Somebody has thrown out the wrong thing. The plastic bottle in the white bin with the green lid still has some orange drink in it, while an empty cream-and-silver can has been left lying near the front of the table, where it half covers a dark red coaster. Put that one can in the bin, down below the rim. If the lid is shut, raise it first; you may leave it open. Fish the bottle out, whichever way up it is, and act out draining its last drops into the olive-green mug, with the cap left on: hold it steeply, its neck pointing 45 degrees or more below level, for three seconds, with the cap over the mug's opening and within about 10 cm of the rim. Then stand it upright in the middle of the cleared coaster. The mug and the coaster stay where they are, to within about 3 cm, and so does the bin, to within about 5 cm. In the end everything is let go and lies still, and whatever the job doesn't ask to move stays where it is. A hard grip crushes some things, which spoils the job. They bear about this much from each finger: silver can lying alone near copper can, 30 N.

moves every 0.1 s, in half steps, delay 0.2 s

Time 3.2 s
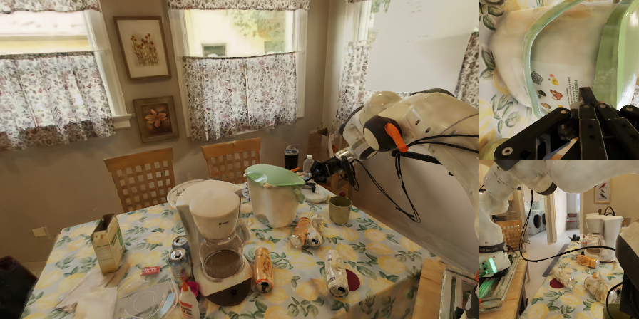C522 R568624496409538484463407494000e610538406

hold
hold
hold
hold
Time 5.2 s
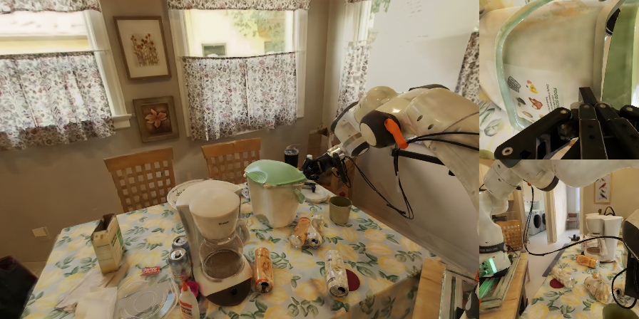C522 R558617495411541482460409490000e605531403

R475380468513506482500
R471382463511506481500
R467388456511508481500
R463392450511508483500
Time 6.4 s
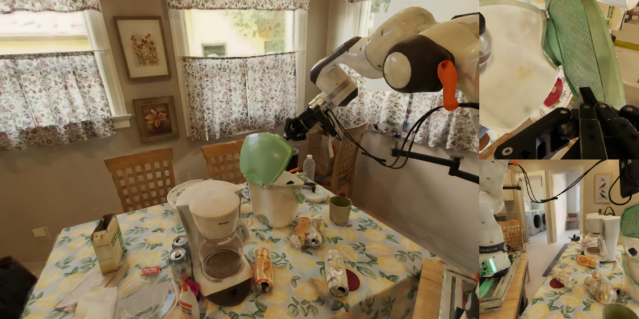C522 R536570482424565492439425475000e600496373

R460478442508504491500
R461484444508504491500
R459486444508504491500
R490484463505504494500
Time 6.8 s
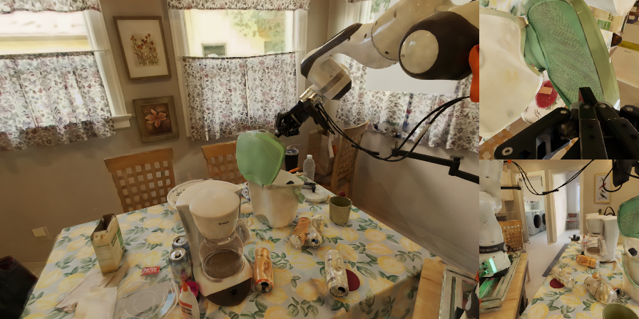C522 R528565476428569495435429472000e600491366

R524482481
R549482497
R559484505
R556488503
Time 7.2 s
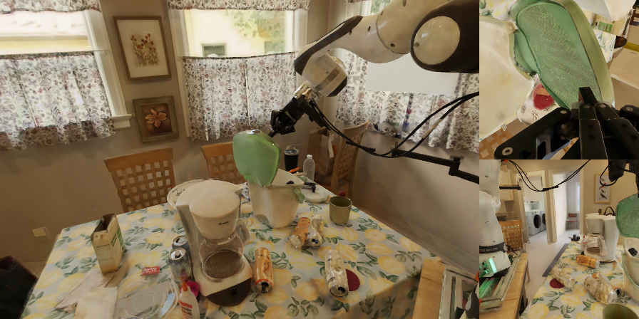C522 R526562473430571498433432471000e602489362

R545490496
R530496489
R525496489
R522498490
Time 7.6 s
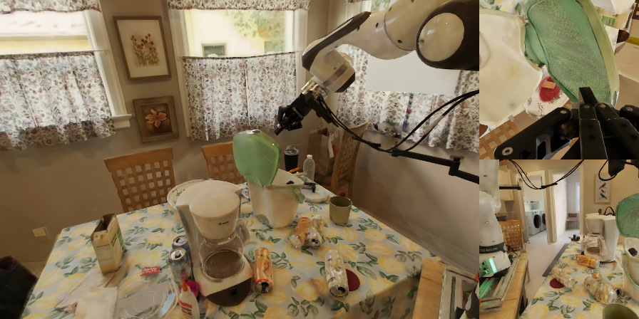C522 R533560476429571499432432472000e604488362

R523496491
R526494494
R528492495
R524494494
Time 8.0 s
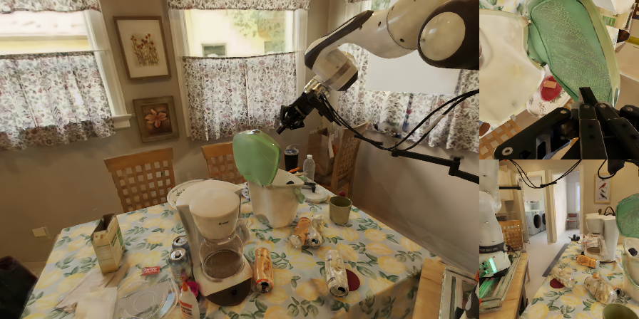C522 R534559476430571499432432473000e605488362

R518496494
R511498493
R509500492
R506500492
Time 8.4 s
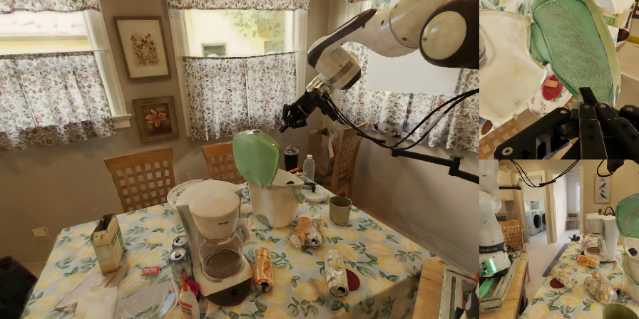C522 R536558476429571499432432473000e605488362

R506500492
R506500492
R505498494
R504500495
R501500496
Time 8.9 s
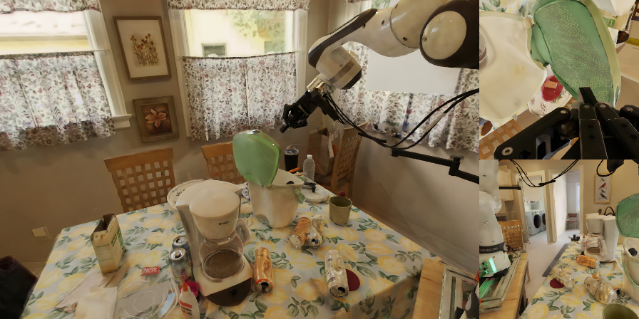C522 R537558476430571498432432472000e605488362

R500502497
R498504496
R498504496
R500504497
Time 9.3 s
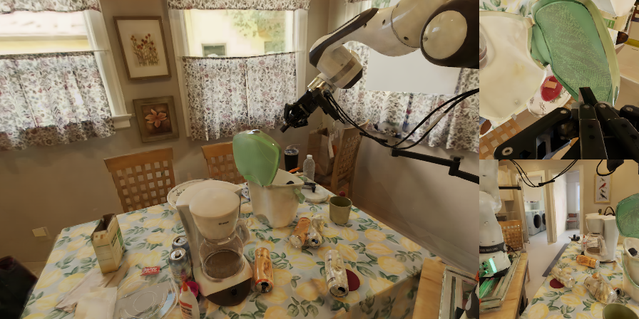C522 R538558476429571498433432472000e606488362

hold
hold
hold
hold
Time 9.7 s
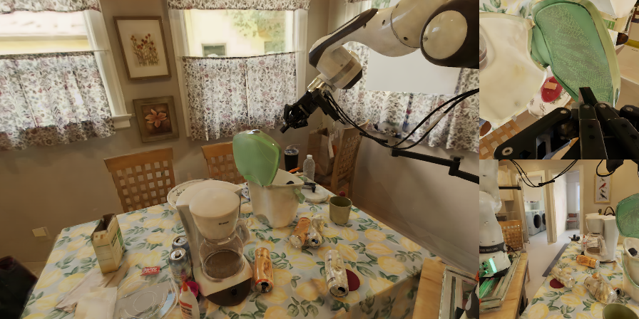C522 R537559475430571498432432472000e606488361

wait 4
R509528505498496490514
R518554510494490479509
R531600513487482463523
R537634521482476448515
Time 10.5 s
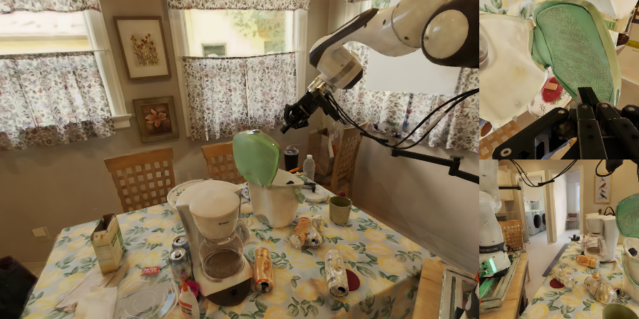C522 R539560475431573497431434471011e604489363

R534660529479474438530
R527672533476474432521
R521678531476476430517
R517678530475478431508
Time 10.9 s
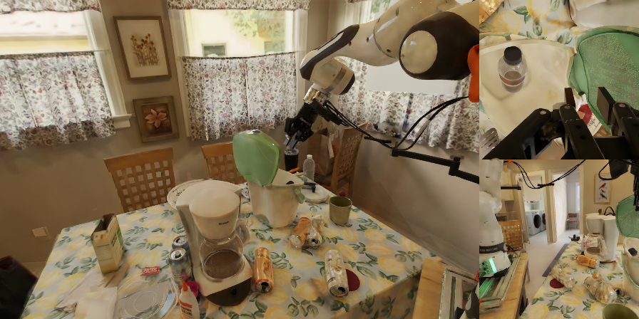C522 R545579473453587483421450465038e597495370

R512650529478482442500
R511624528481486452500
R506576526488494468500
R505538525491498482500
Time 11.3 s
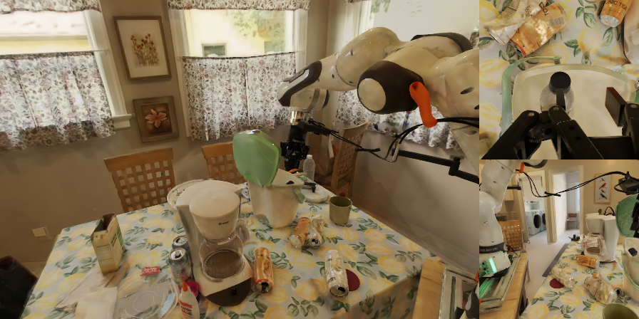C522 R547600474481594471414470459046e587507379

R502512520495502490500
R503500515495504496500
R501500511495504496500
R499504507495504496500
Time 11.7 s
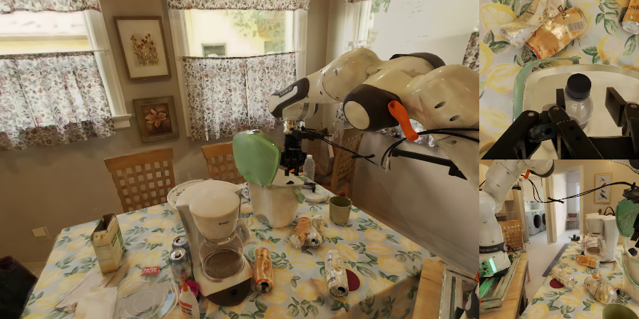C522 R548607476491594469413477456046e583516385

R496508507497504497500
R494508508
R495504506
R496500502
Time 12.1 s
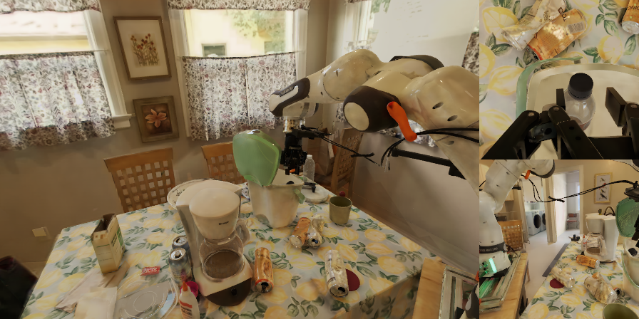C522 R549607476491594467412477459046e584517386

R497496500
R498496499
R501496498
hold
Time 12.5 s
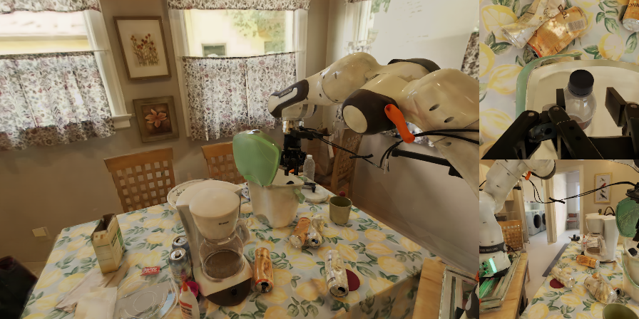C522 R548608477491594467412477459046e584518387

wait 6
R501498496
R501498496
R501498496
R501498496
hold
hold
hold
hold
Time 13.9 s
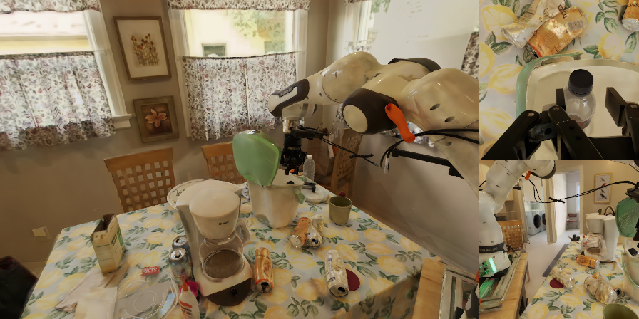C522 R548607477491594467412477459046e584518387

hold
hold
hold
hold
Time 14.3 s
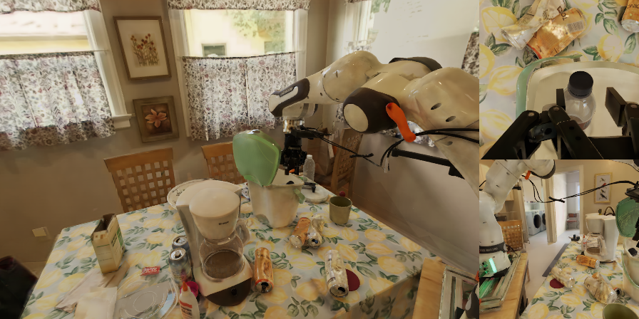C522 R548607476491594467412477459046e584517387

hold
R500502503
R502502504
R500518497
R498530493498498499500
R496534492
R494536492
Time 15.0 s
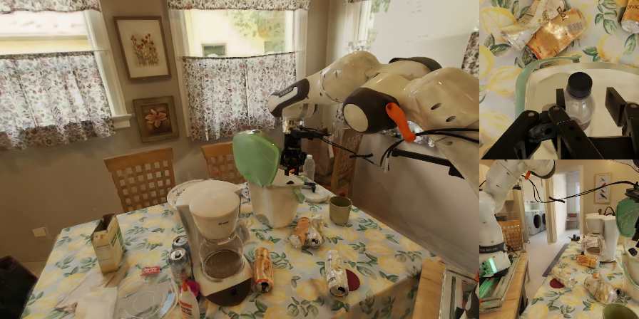C522 R548608476491594466412477459046e584517386

R494536495
R494536498
R496530499
R496528502
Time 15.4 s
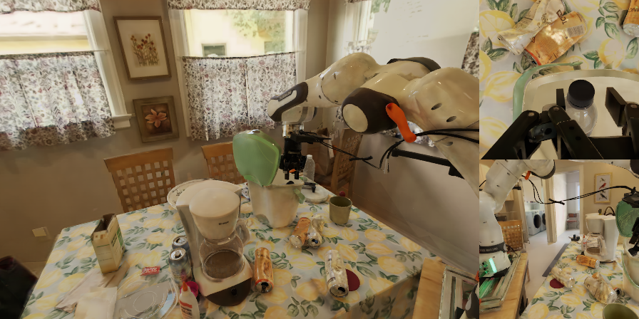C522 R548612474492593465412477459046e583517386

R496526502
R496526502
R494526500
R495520503
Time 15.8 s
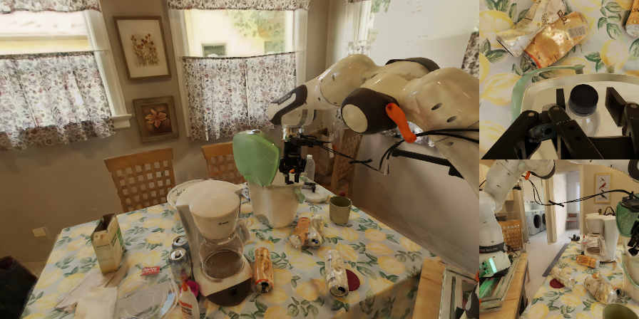C522 R548615473492593465412477459046e582517385

R495514503
R496512505502500501460
R496510505502500501460
R496510505502500501460
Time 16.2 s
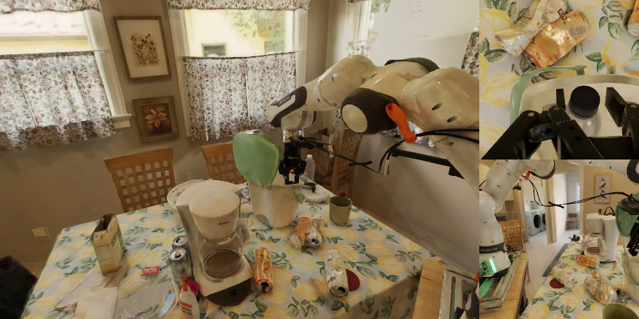C522 R548616472492594466412478459043e582517385

R496508505502500501466
R496508505502500501470
R496506505502500501470
R496506505500500500470
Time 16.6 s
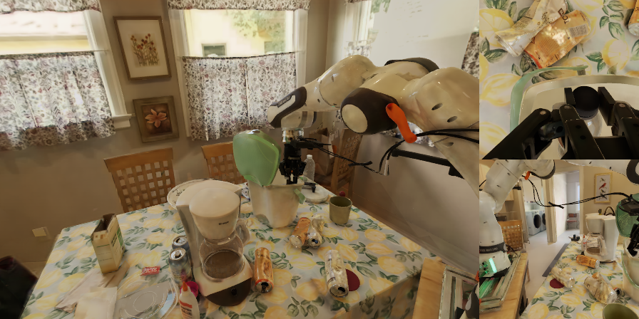C522 R548617472492594466412478459030e582517385

R497504503
R499504504
R499504504
R499504504
R499504504
R499502504
R499502504
R499502504
R499502504
hold
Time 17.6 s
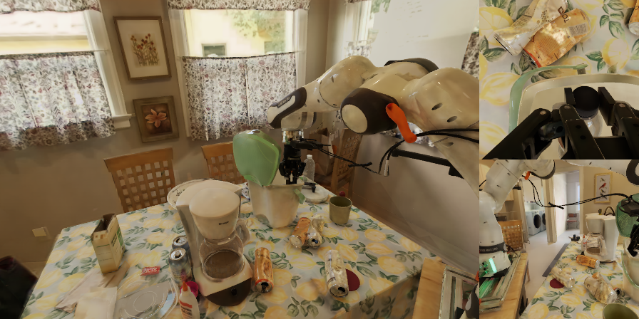C522 R547617473492594466412478459030e582518385

hold
hold
hold
hold
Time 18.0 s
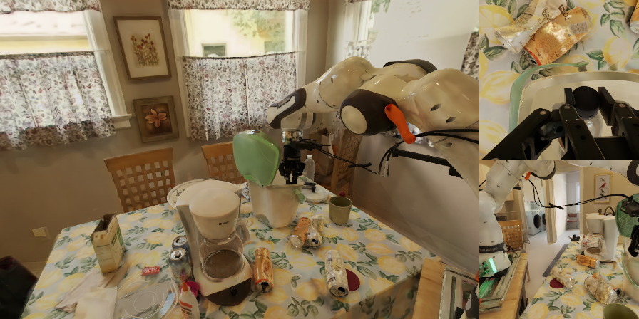C522 R547618473492594466412478458030e582518386

hold
R500498497
R502474494
R504452493
R508424488
R512400486
R514390486
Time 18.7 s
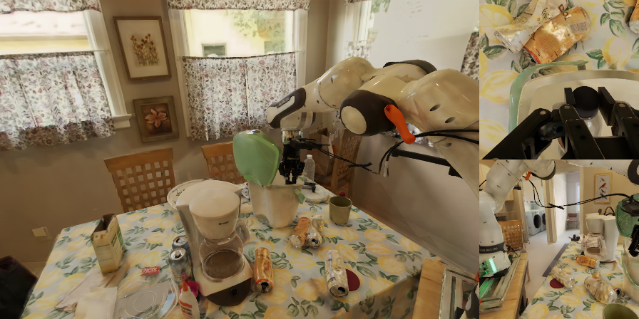C522 R547616473492594466412477458030e582518386

R516390485
R513416485
R513444485
R512466486
